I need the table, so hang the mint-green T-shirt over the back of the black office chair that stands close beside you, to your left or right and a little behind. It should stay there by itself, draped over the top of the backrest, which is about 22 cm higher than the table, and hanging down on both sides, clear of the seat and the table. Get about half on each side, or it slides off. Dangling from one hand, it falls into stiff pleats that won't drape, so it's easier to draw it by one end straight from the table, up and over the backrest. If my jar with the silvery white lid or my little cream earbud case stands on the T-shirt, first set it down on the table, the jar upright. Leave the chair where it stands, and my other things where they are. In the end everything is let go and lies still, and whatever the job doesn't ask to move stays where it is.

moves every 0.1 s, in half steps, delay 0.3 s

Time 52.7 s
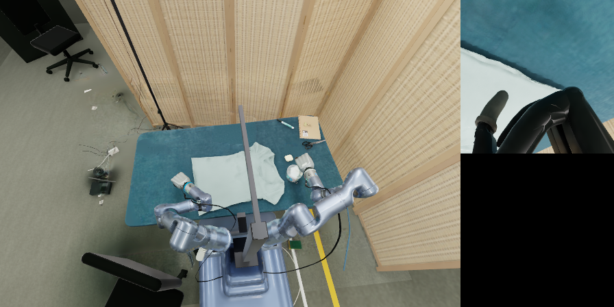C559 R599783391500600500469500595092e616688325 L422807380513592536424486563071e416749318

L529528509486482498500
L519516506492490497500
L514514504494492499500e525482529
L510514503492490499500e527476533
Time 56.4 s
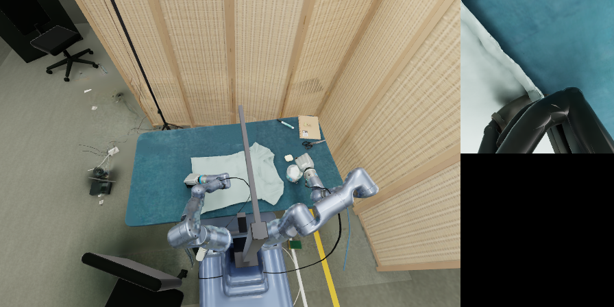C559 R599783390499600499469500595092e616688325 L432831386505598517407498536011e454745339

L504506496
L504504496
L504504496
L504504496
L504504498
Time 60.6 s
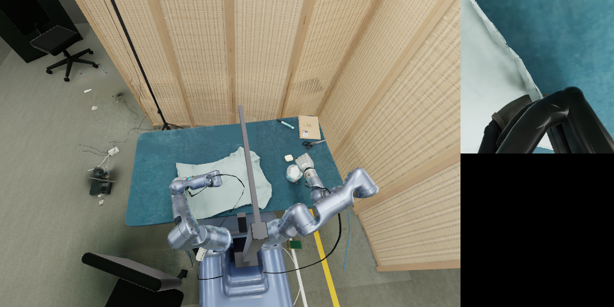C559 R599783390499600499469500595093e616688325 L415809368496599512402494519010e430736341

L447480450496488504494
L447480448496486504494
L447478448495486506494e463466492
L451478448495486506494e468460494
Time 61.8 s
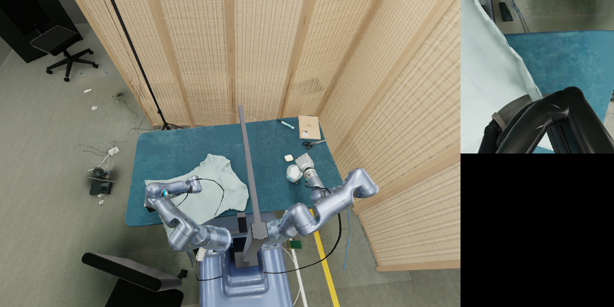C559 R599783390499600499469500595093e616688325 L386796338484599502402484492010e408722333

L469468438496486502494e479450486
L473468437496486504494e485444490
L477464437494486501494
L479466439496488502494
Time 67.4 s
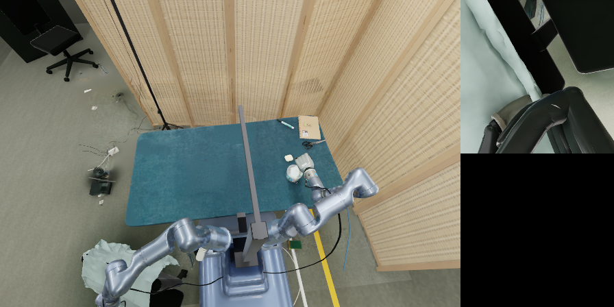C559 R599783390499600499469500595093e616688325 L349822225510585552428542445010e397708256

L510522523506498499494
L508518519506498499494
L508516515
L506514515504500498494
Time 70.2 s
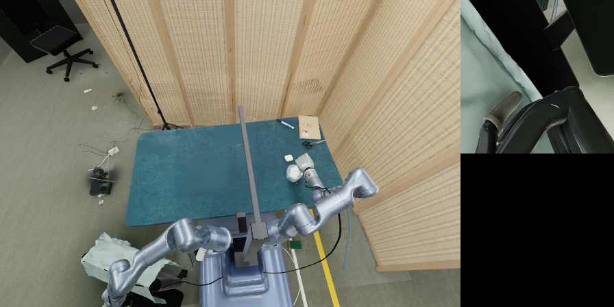C559 R599783390499600499469500595093e616688325 L352830234512580559430549448041e397713257

L482436442481500506514
L481418439471500509511
L478410445469500511515
L478408445468500513511
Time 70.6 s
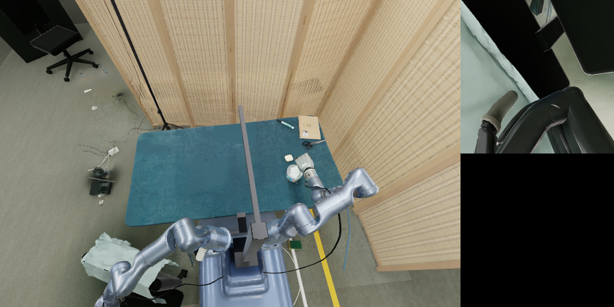C559 R599783390499600499469500595093e616688325 L350824223511582556429546446053e398712256

L480408445467500510515
L482408448467500510511
L485442470481500508507
L493478491494500503500
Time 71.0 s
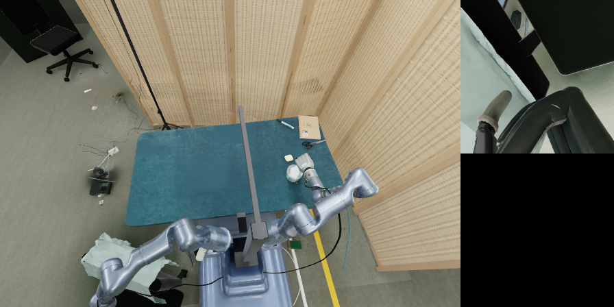C559 R599783390499600499469500595093e616688325 L346808212505593537427529438068e397698257

hold
hold
hold
hold
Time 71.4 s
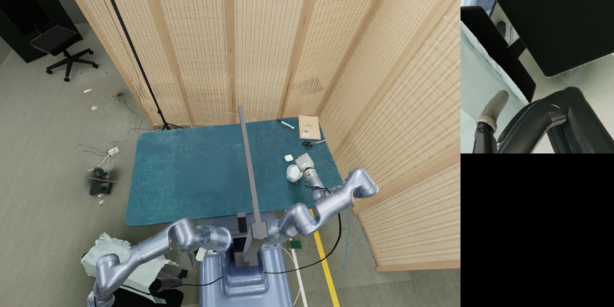C559 R599783390499600499469500595093e616688325 L344798207501596526426519436074e397692260

hold
hold
hold
hold
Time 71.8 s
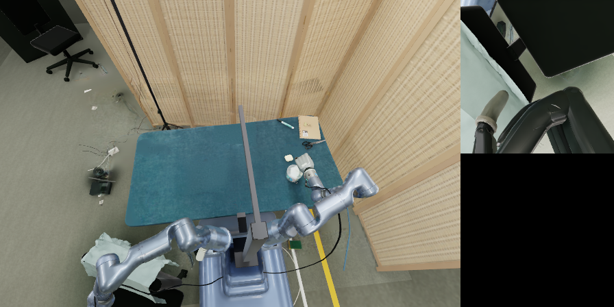C559 R599783390499600499469500595093e616688325 L344798207502596526426519436074e397692260

hold
hold
hold
hold
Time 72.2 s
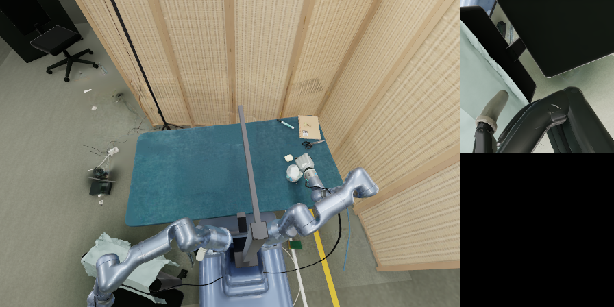C559 R599783390499600499469500595093e616688325 L344798207502597526426519435074e397692260

hold
hold
hold
hold
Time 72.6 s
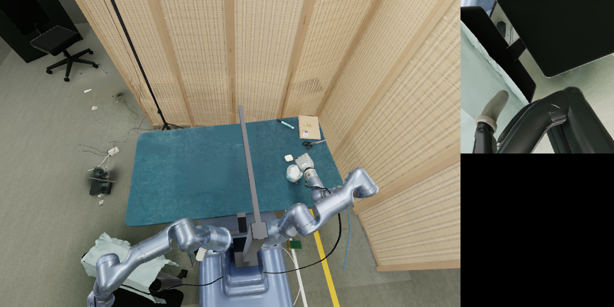C559 R599783390499600499469500595093e616688325 L344798207502597526426519435074e397692260

done
